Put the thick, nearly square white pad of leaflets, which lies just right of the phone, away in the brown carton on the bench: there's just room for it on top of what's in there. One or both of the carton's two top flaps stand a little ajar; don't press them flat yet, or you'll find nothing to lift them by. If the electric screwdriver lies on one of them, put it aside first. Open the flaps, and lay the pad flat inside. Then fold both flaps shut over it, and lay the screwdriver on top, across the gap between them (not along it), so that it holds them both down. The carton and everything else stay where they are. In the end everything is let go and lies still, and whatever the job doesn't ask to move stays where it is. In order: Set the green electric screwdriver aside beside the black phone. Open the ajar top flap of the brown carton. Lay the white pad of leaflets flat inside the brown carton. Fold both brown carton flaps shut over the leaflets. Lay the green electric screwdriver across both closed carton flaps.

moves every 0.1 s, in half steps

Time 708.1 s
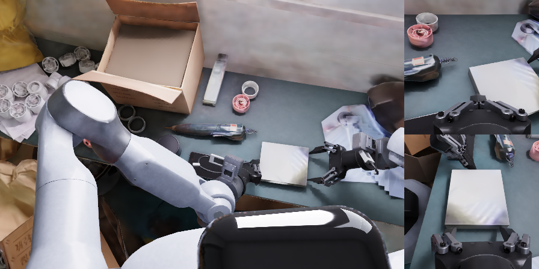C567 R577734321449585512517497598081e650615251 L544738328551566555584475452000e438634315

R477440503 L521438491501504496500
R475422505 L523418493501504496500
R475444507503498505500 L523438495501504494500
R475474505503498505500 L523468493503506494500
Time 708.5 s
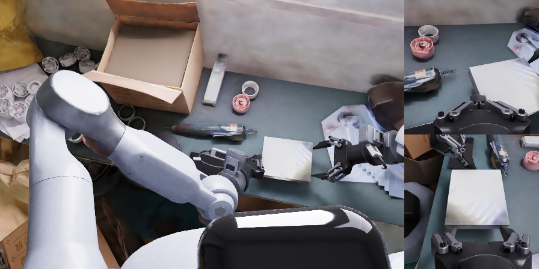C567 R577725322449585512518497598081e650613246 L544729329551566555584476452000e437629316

R474488500501496504500 L524482489501506494500
R476488501501496504500 L524484487501506494500
R476488501501496506500 L524484487501506494500
R476488501501496506500 L524482489501506494500
R476488501501496504500 L524482489501506494500
R476488501501496504500 L524484487501506494500
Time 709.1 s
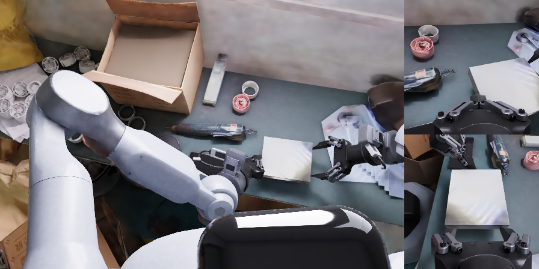C567 R577725322449585512518497598081e650613246 L544729329551566555584476452000e437629316

R476488501501496506500 L524484487501506494500
R476486501503496507500 L524482489501506494500
R476486501503496505500 L526482489501506494500
R476488501501496504500 L526482488501506494500
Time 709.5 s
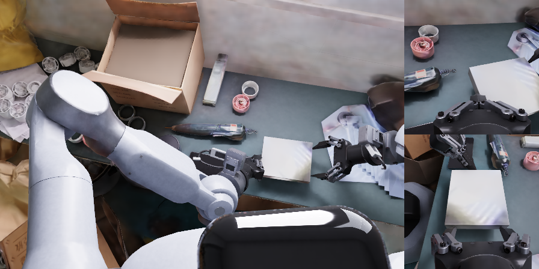C567 R577725322449585512518497598081e650613246 L544729329551566555584476452000e437629316

R476488499501496506500 L526482488501506494500
R476488501501496506500 L526482488501506494500
R476488501501496506500 L526482488501506494500
R462452523501496504500 L510448512501506494500
R447418545501496504500 L495412534501506494500
R436396566505496507500 L488390553503502492500
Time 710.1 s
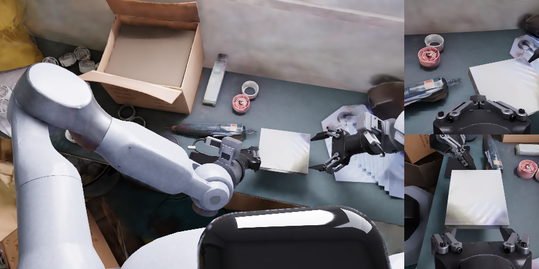C567 R573716327449585511518498598081e650613248 L540721335550567555584476452000e430621315

R437400560503496507500 L491392547503504492500
R439400558503494505500 L492392545503506494500
R439400558505494505500 L492390545503506494500
R435410561503494505500 L489398549503506492500
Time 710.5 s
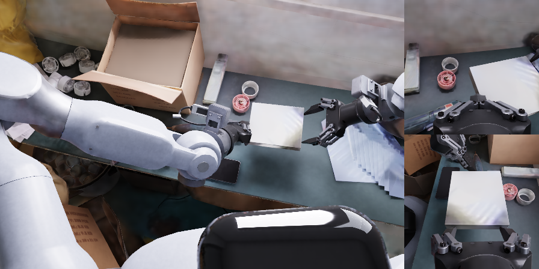C567 R564699339449585512518497598081e649614257 L532704346549567555585476453000e418607310

R431420561503494505500 L483408550503506492500
R429444557503496505500 L479432548503506492500
R430462551503496505500e478518568 L480450544503506492500e452486465
R431472545501494504500e477520565 L479464535503506492500e458494468
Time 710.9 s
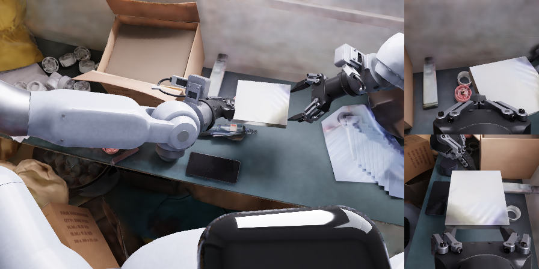C567 R554691351449585512518496598081e645616270 L522695358550567555585476453000e407601302

R431474545501496506500 L479466537503506492500
R431476545501496506500 L475468537501506494500
R429476545501496504500 L472468539501506494500
R429474545501496504500 L472470540503506494500
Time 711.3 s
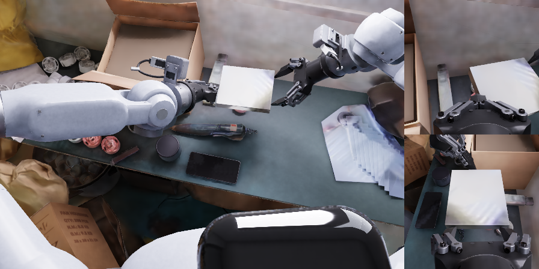C567 R544689361449585512518496598081e639618283 L511692368551566555584475453000e400599296

R429474545501494504500 L472472540503504496500
R431474545501494504500 L472474539
R429474545501496504500 L472472539501504494500
R429474545 L472474539501504494500
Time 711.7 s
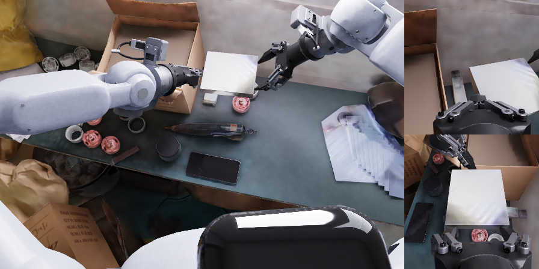C567 R533687371449585512517496598081e631618295 L501690378551566556585475453000e396598292

R429474545499496504500e451482560 L472474540501504496500
R424476540499496504500e449480557 L467476536501506496500
R420482535501496504500 L464480529503506496500
R421486529501496504500 L464484525
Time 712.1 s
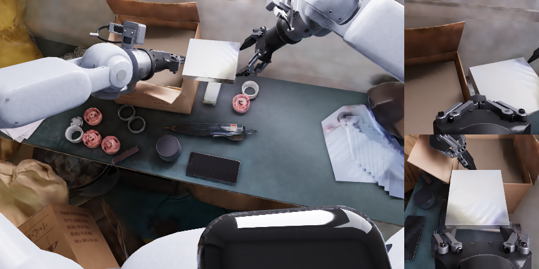C567 R521685379449585512517496599081e621616306 L488688386551566556584475452000e393597288

R420488523 L465488519501504496500
R414490520 L459490516501504494500e481510479
R413490518501496504500e443482543 L458492512499504494500e481512479
R413492516499496504500e442478540 L460492513499502494500
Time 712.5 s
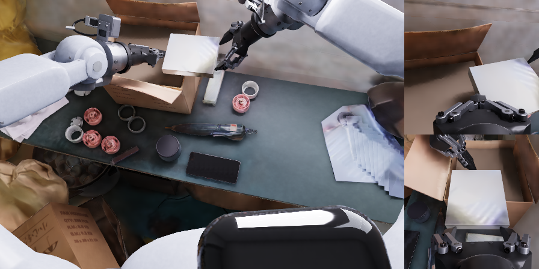C567 R507685384448585512517497599081e611616314 L475689391551566556585475453000e389599284

R417492519 L462490515
R415494516 L462494513501504496500
R413494516 L462496513499504496500
R411494516501496504500e431484531 L460496513499504496500
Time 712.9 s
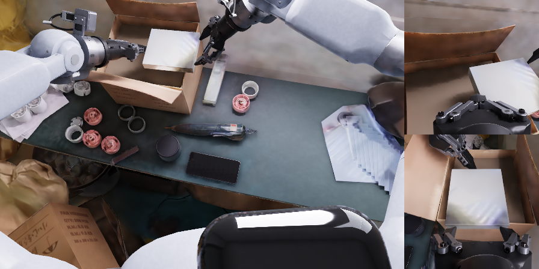C567 R493687389449585511516497599081e598615321 L461689396550566556585476453000e387599281

R411492516501496506500e429480528 L460494513501504494500
R415494516 L464498513501506494500
R413498518 L464502515499506494500
R423498515 L474502512499504496500
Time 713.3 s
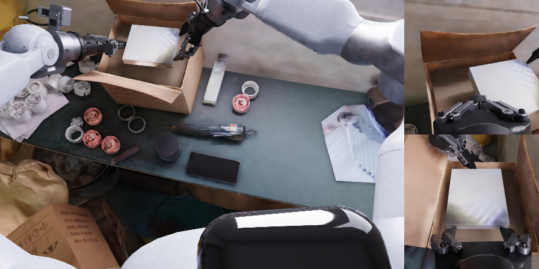C567 R479688394448585512516496599081e585613325 L447690400550565556585475453000e386601280

R444512510e448494513 L495516507
R460522509e460496509 L513528506499506496500
R469520506 L524526503499506494500
R473514502 L530520502501506494500
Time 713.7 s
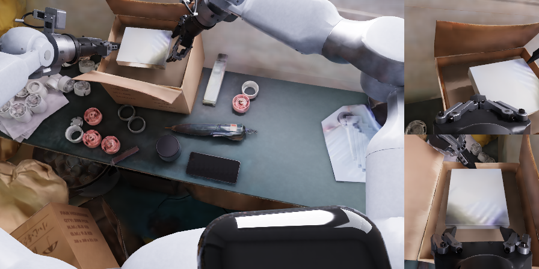C567 R475694396448585511516496599081e578614327 L442696403550566556585475453000e387603283

R478512501 L535516499501506494500
R480510499 L539514495499506496500
R480506497e484490502 L539510495499506496500
R480502497e484486502 L541506496501506494500
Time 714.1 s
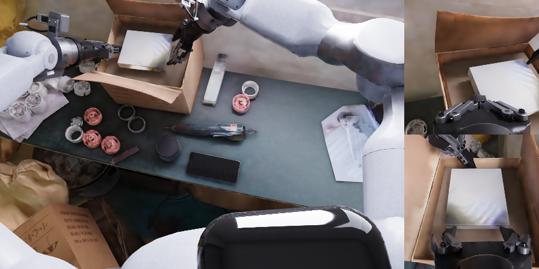C567 R475699397448585511516497599082e576615327 L442700404550566556585476453000e388605285

R480498499 L539504495501506494500
R476496499 L539504495499506494500
R476498497 L541504496499506494500
R476496497 L541504494499506494500
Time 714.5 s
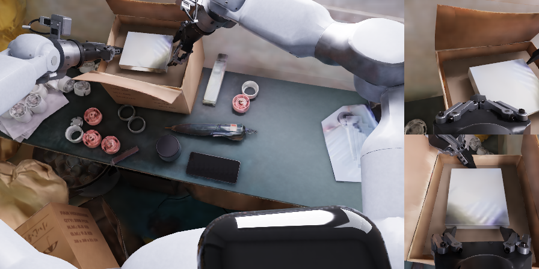C567 R475701398449585511516497599082e575615327 L443703404550566557585476454000e389606286

R476492497 L542498492499506494500
R475486494 L542492492501506494500
R475486494 L542492492501506494500
R475486494 L542492490499506494500
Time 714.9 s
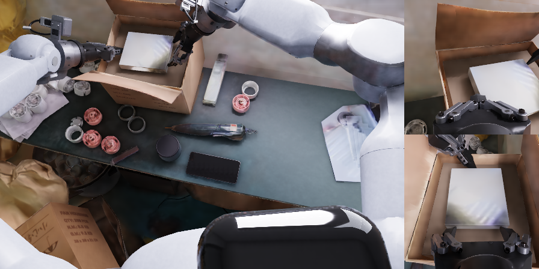C567 R475701398449585511516497599082e575615328 L442703405549566557585476454000e389606286

R475486494 L542492490499506494500
R475486494 L542492490499506494500
R475486492 L542492490499506494500
R477486493 L542492490499508494500
R477486493 L542492490499508494500
R477486493e492490501 L542492490499506494500
R477486493e492490501 L542492490499506494500
R477484495 L542492490499506494500
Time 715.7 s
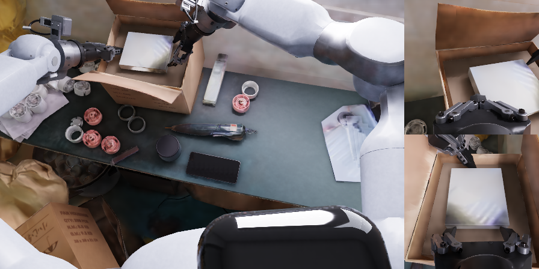C567 R475702398449585511516497599082e574614328 L442703405549566557585476454000e389606286

R475484494 L542492490499506494500
R475484494 L542492490499506494500
R487484492 L519494495499506494500
R499484490 L494494497499508494500
R508480489 L486492502501506496500
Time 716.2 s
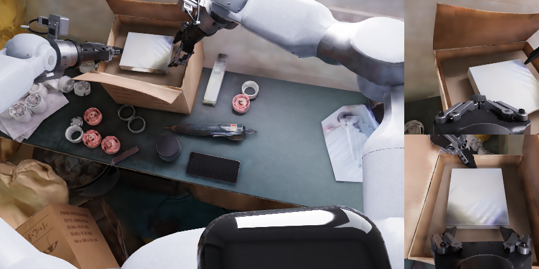C567 R476700397447584511515497599082e577613327 L443702404554564555583473451000e389606285

R513478492 L477490507
R525454495 L478464485
R535432497 L475436462
R535416499 L480422455
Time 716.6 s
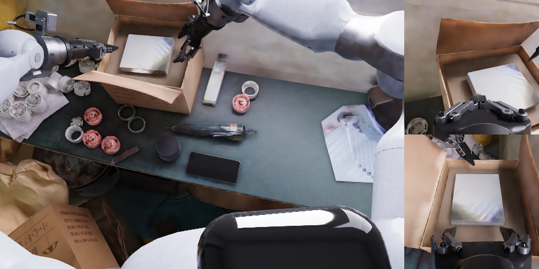C567 R481691395446584510514497599082e583608326 L439694400554564555583473450000e386603280

R533418497e532440486 L489424452
R520452499e516458490 L494456471
R512486502 L495484491
R506504499 L497504495
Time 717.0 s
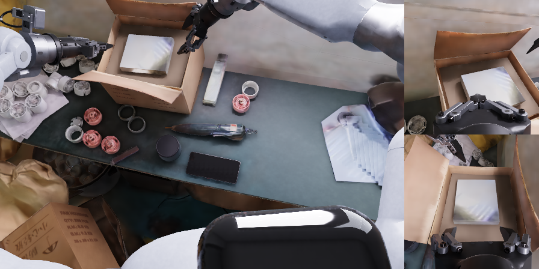C567 R484682395446583511514496599082e586601324 L439686395554564555582473450000e382600273

L494502499
R504500503 L494502499
R504500503 L492502499
L494500499
hold
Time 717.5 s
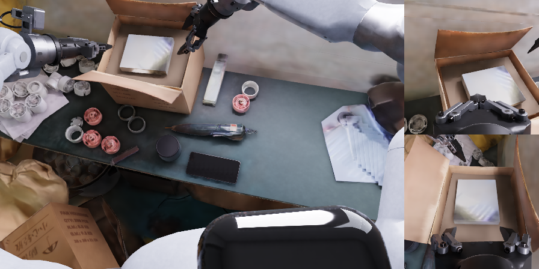C567 R484682394446583511514496599082e587602324 L438686395554564555583473450000e381600272

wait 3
R504498503500504502508 L500496486502500502500
R508496503501508506508 L500490472
R511490506503512510506 L503480450505502505500
R512488504504514515500e540496486 L505474436507502507500
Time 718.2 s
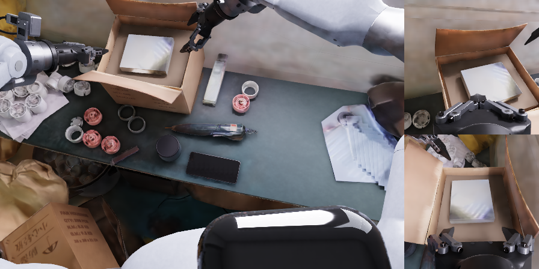C567 R486681396442580516522496598089e592603322 L436684388551565557584478450000e378600263

R513484508505518519500e551498479 L510466415509504507500
R523486509505522519500 L514460401511506508500
R523484509505524523500 L515458395513504508500
R518484504505522523500 L517458395513504508500
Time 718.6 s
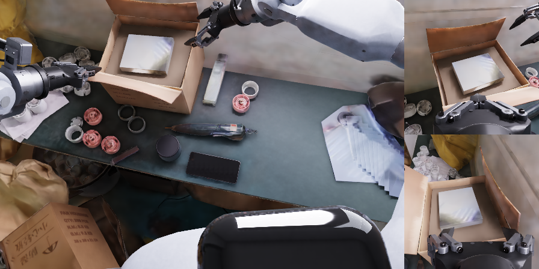C567 R491678400435570530539497592089e604605318 L436677368547564561584488447000e372606240

R516482504505522523500e550516473 L524492400513506508500
R515480506505522523500e546516472 L529524411513506508500
R518488519504518517500 L533548450507504505500
R512492528502512512500 L532558490504502503500
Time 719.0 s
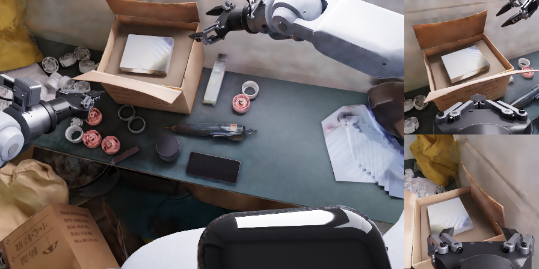C567 R495675403431560542552500585089e611609314 L440682355545561565583497445000e372614226

R498490540503506507500 L525534536
R491492549 L521510564
R470494538 L515478591
R460496527 L515466595
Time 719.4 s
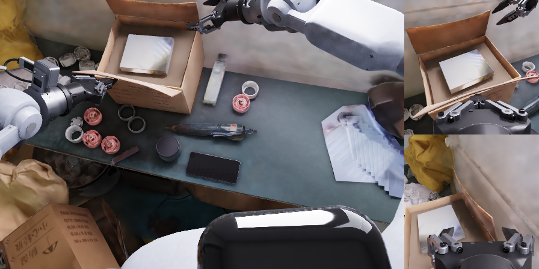C567 R492674411431558544554500584089e606610317 L446682368546562564583497444000e373604245

R451498515 L515474605
R451498515 L517494607
R465508479 L516530599
R478518440 L515552593
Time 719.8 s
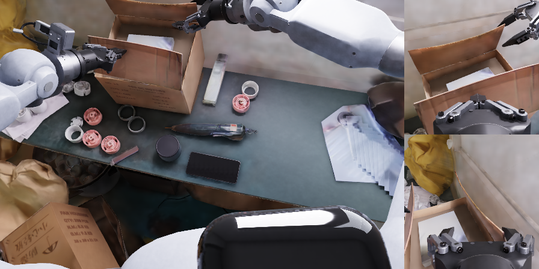C567 R484675410432558545555500584089e601612319 L450683389545561565583498444000e379598266

R481538423 L510576570
R476548424 L508584556
R483560437 L504568531
R487568448e511548491 L502544514
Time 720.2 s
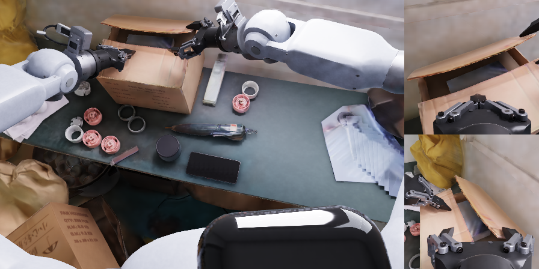C567 R481685397431557544554500584089e605616317 L452697398545562565583498444000e386601280

R495556467e507544493 L501522510
R495536481 L505516507
R497514495 L505508505
R499512496 L504504501
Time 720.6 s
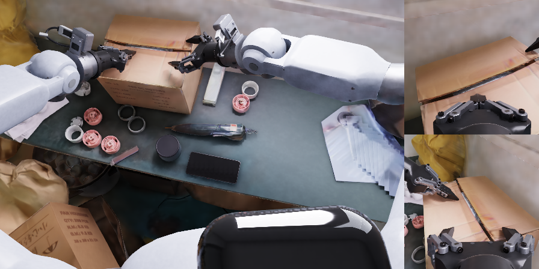C567 R480692394431558544554501584089e606622316 L452699400545562565583498445000e387602282

R498506498 L502504498
L502504498
L504502499
L504502499
L502504498
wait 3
R507488497 L499490492502506502540
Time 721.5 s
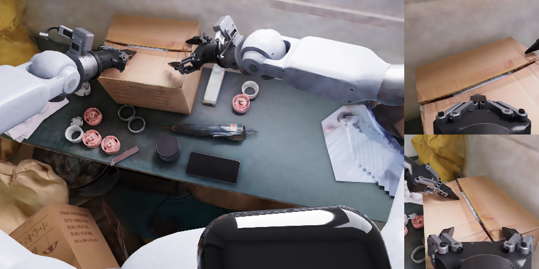C567 R480693393431558544554501584089e607622316 L452699399545561565583498444003e386602281

R513476492 L496478485501510504540
R526456488 L487456476503512507540
R531442484500502500500 L486436474507516507538
R556450476 L513450453507522509525
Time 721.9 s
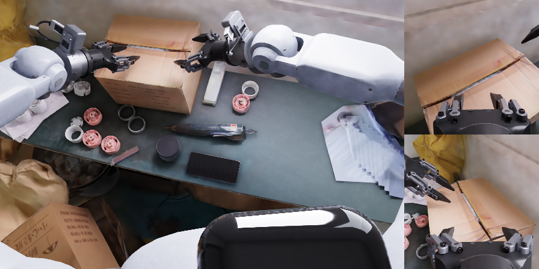C567 R487685390432558544555501584089e613619312 L451692393549562561576504435056e384599275

R577466466502502502500 L542476431507526511513
R594488461e580504431 L567494414507530511500
R593496455500502500500e577510424 L571500413507530509500
R595496457 L575500412507530509500
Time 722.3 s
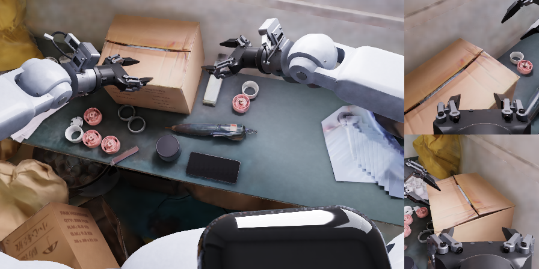C567 R504683384433558546556500583089e627618300 L461692378555564553562512422063e381597270

R595494457498502502500 L575500412509530511500
R597496459 L575500412509528511500
R597498459500502500500 L575502412507528509500e494502487
R597498459500504500500e550502404 L573506415507530511500e497504495
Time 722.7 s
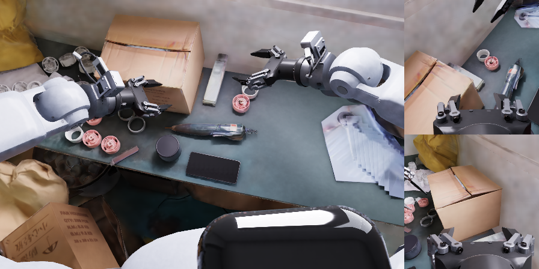C567 R527682374433558547558501582089e641616280 L478694358560568543539521411063e381596269

R597498459e544504401 L572506419507530511500
R599496459500504500500 L565530440507528509500
R600494462 L554552463509528511500
R597496459 L538584489506528513500
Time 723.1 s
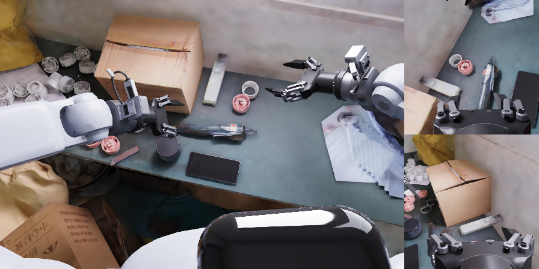C567 R548682366434558548559500581089e648615260 L491702347563571533517529406063e385596277

R598500461500504500500 L533598513507528511500
R590500466 L525608524506528513500
R577500470 L525606524506528513500
R555500482 L525586524505514507500
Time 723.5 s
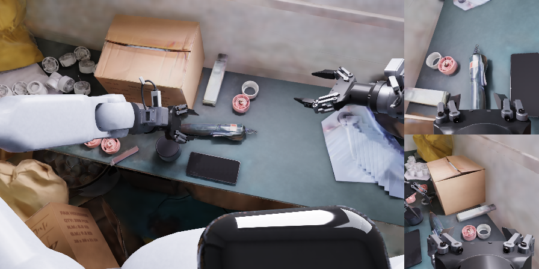C567 R564681359434557549560500580089e650613245 L497723350563575523495533406063e397602294

R540502489 L524568519
R519502493 L520544515
R508502497 L516524514
L506508513
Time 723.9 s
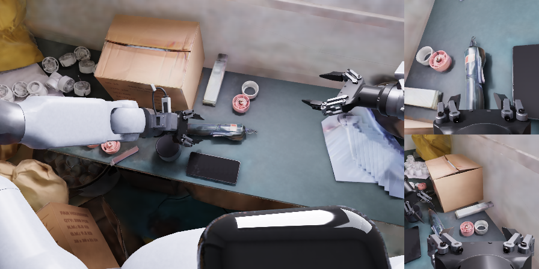C567 R567681358435558549560500580089e650612242 L501732351562575523495533406063e402609300

L503498508
L501494508
L501494508
L503494508
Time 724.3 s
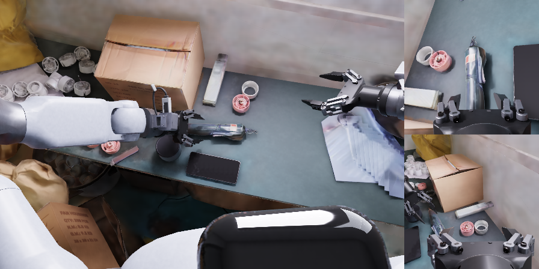C567 R567681358435558549560500580089e650612242 L501732351562575523495533406063e403609300

L501494506
L499496504
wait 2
L507512507
L514524514
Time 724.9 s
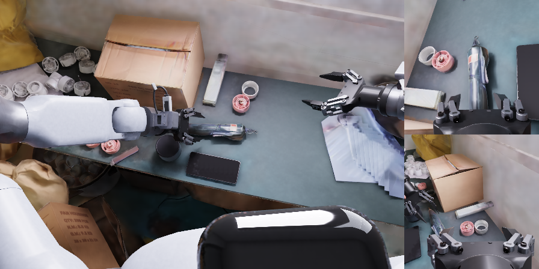C567 R567681358435558549560500580089e650612242 L502733353562574524495534406063e404610301

L523534511
L527538510
L522528505
L514520502
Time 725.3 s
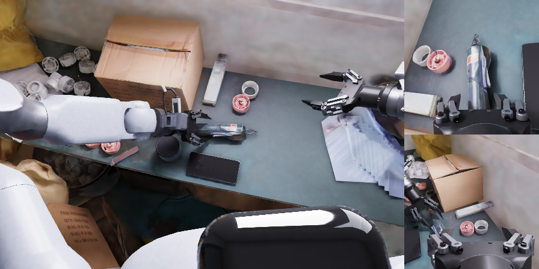C567 R568681358435558549560500580089e650612242 L506739355562575524495534406063e408614305

L506510503500500500460
L502504498500500500460
L500502498498500500460
L500502498498500500464
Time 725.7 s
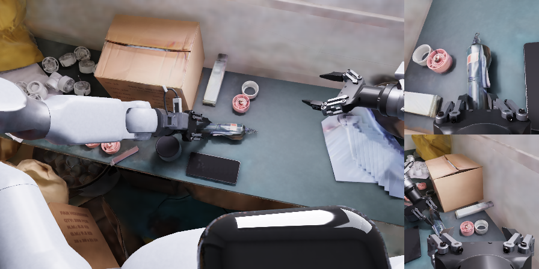C567 R568681358435558549560500580089e650612242 L507740356562575524495534406037e409615305

L500502498500500500463
L500502498500502500463
L500492498
L500482498
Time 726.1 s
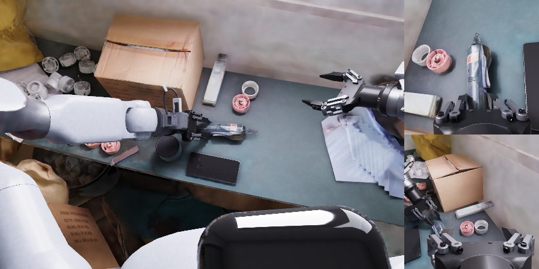C567 R568681358435558549560500580089e650612242 L507739355562575523495533406037e409614305

L500458498
L500438502
L503436505
L505442505
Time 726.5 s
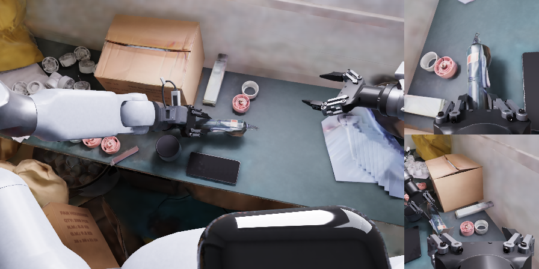C567 R568681358435558549560500580089e650612242 L506730355562575523494533406037e406609303

L504464503
L504482503
L502494500
L502494502
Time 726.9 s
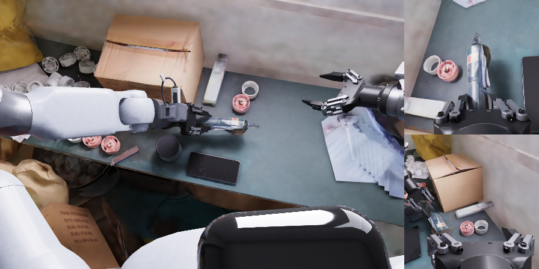C567 R568681358435558549560500580089e650612242 L507727355562575523494533406037e405607302

L501494504
L501494504
L502494502
L502496502
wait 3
L500484498
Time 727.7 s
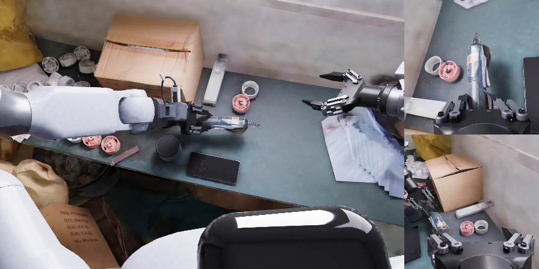C567 R568681358435558549560500580089e650612242 L507726355562575523494533406037e405606301

L499470496500498500490
L499446494500496500490
L497430490
L500404488500496498490
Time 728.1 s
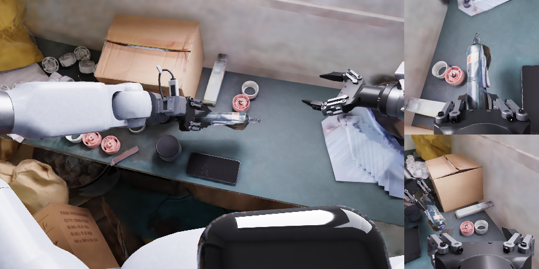C567 R568681358435558549560500580089e650612242 L506714354561575524497533406037e401599297

L498390488500494500490
L500384486502496500490
L500384484502496498490e463458444
L488408496500490498490e467474451
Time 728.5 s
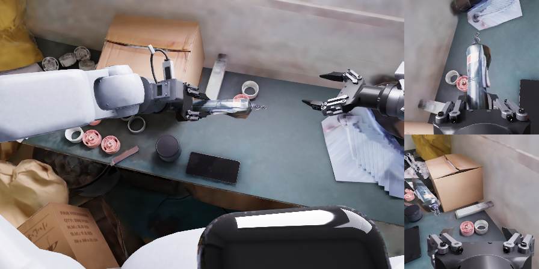C567 R568681358435558549560500580089e650612242 L504692351560575527502532405037e394590288

L480430509500482498490
L466466527498472500490
L460488541498466500490
L453500546498464500490
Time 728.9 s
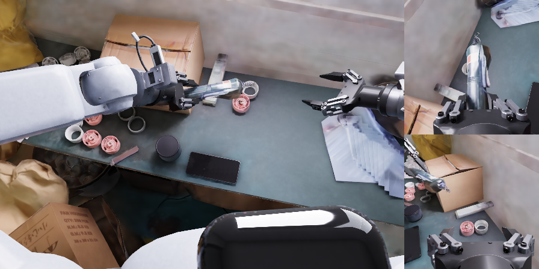C567 R568681358435558549560500580089e650612242 L497685358553575538523531408037e391588282

L453502544496464499490
L454504542496464499490
L453502546496464499490
L451502548496464499490
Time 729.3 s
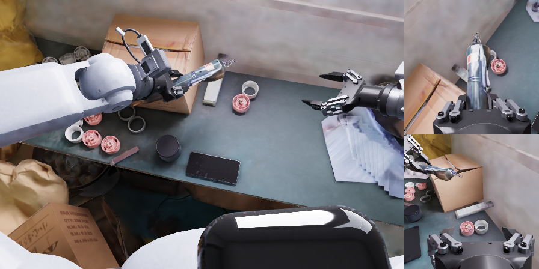C567 R568681358435558549560500580089e650612242 L487686366542577549547528416037e390590282

L451502550498464500490e514484512
L451502548498462500490e520476517
L449502549498464502490
L449502549498464502490
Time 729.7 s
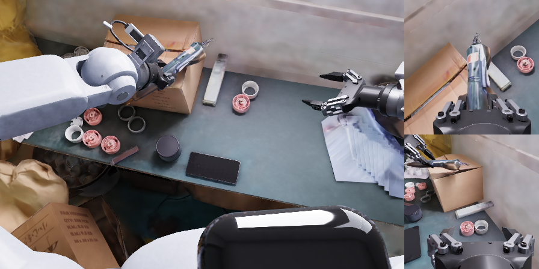C567 R568681358435558549560500580089e650612242 L477686376527578556569525432037e393587285

L451502550498462502490e527482524
L453502548496464499490e533474527
L448498551498464502490
L442498554500462502490
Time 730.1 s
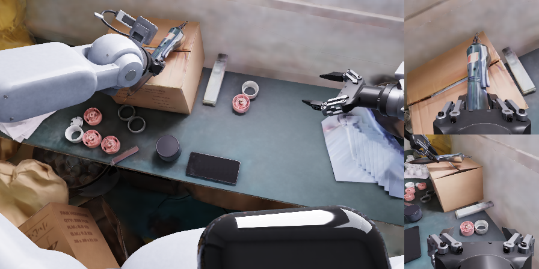C567 R568681358435558549560500580089e650612242 L467686385511580559585523453037e398584290

L450500552498464502490
L455504548498464500490e540484532
L455506548498464500490e546484535
L463526533499474504490
